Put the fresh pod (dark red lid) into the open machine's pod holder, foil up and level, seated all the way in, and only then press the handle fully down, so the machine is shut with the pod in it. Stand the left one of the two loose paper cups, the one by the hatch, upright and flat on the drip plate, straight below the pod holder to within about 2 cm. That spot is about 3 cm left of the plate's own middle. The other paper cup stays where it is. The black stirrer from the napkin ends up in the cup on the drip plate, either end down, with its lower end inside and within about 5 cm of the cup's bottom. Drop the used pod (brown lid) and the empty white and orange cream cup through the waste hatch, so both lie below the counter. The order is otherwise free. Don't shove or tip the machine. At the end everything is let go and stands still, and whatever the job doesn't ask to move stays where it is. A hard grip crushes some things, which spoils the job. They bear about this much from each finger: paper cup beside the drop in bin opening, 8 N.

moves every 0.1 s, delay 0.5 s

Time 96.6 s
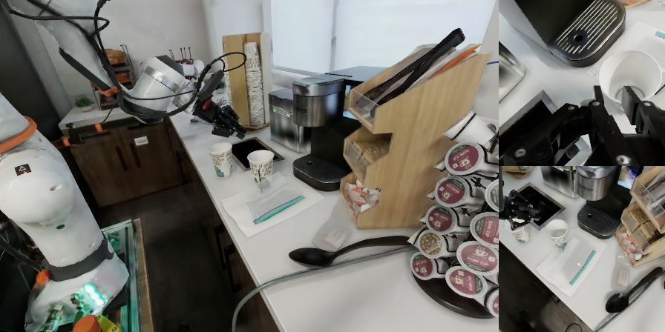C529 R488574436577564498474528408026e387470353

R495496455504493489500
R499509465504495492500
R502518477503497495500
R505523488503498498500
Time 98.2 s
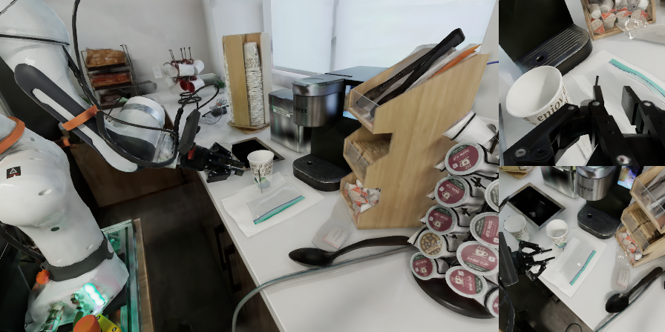C529 R487587403589543511495534406026e377471343

R511498508
R511498508
R509499507
R506500505
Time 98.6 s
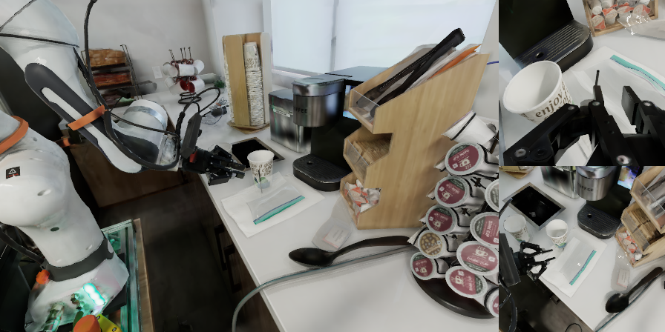C529 R487590403589543511495534406026e380470346

R503501503
hold
hold
hold
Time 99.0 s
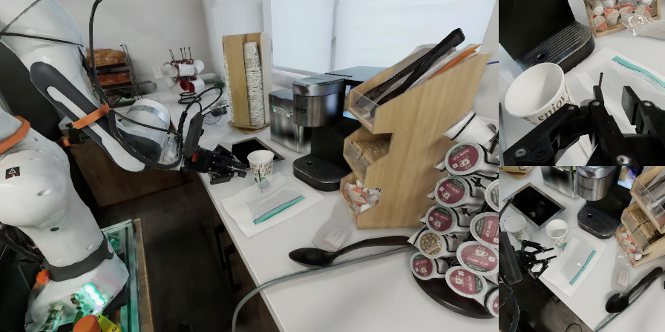C529 R489589405589543511495535407026e382470347

R499499499
R499499499
R499499499
R499499498
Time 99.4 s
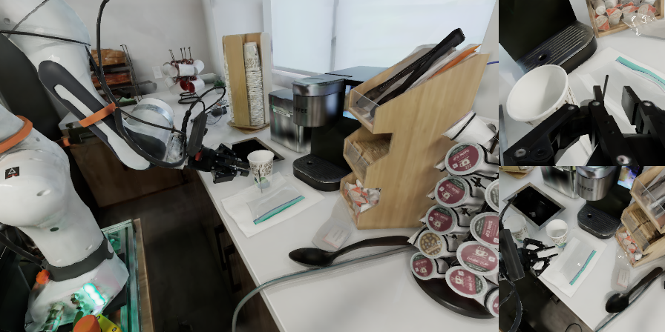C529 R490590406589544511494535407026e384470349

R499499498
R498499498
R498499499
R504502500
R510504501
R515507502
R520510503
R518511503
R518512503
R517512504
R517511504
R515509503
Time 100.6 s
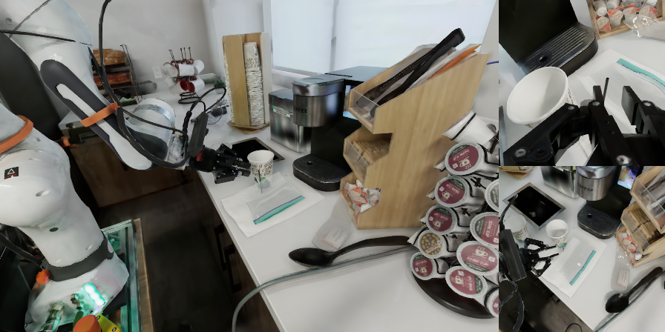C529 R492590406590543512496536407026e385470350

R515509503
R515509502
R515509502
R513508502
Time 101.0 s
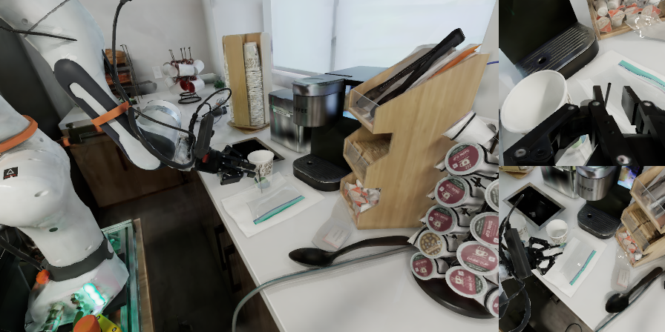C529 R495592406590543512495536407026e389469352

R510507502
R508506502
R507505501
R506504501
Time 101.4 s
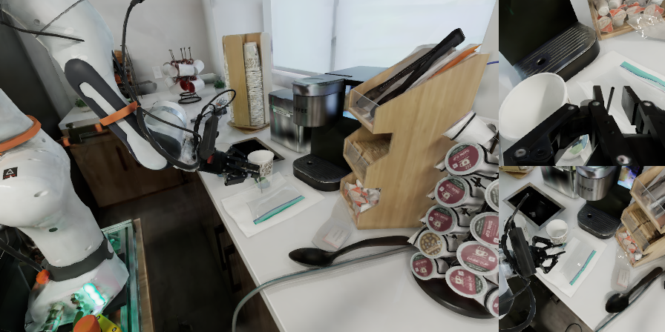C529 R498593407589543512495536407026e392469354

R506504500500501500474
R505504500500501500474
R503503501500500500477
R501502502500500500487
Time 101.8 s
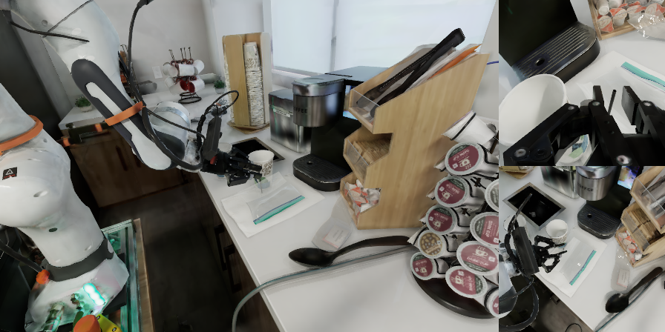C529 R499594407589543512495536407026e395470355

R499501502
R498501502
R497501501
R497501501
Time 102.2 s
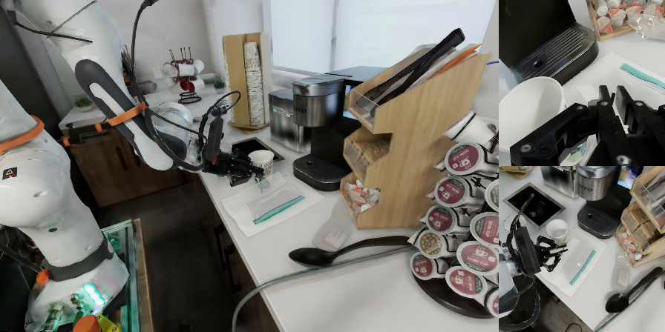C529 R501594407589543511494535407004e396470356

R498501501
R498501500
R498501499
R498501499
R498501499
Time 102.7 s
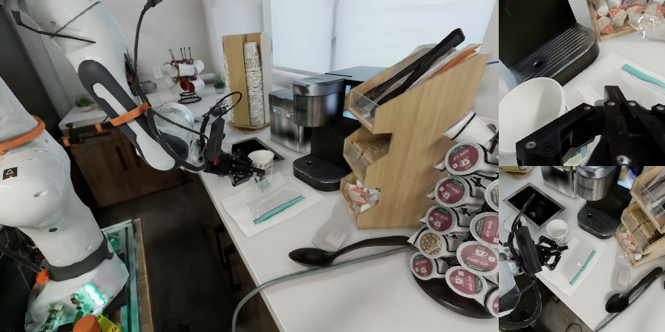C529 R501594407590543511494536407003e397470356

R498501499
R498501499
R498501498
R498500498
R499500498
R499500498
R499500498
R499500498
R499500499
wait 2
R498485493
R498470487
R497452485497498500497
R497435485494497498497
R495426490488494495497
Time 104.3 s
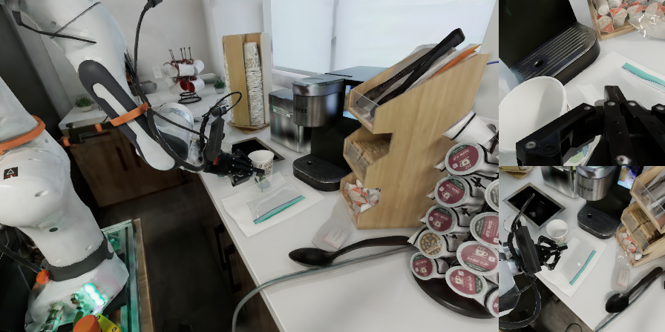C529 R501594407589543511494536407003e396470356

R492425495483491493497
R489429501478489491497
R487434505476489490497
R484444512478490491497
R481452517481491492497
